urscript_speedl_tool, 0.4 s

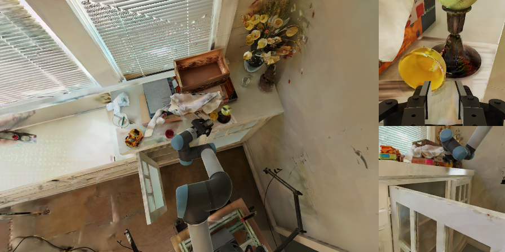R 115 1217 397, 69 45 56, 63 0 -78, 24. Camera 1649, -1 96 30, 100 1 0

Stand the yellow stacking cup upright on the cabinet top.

speedl(in_tool([0.008, 0.000, 0.061, 0.00, 0.00, 0.00]), a=5)
rq_move(182)
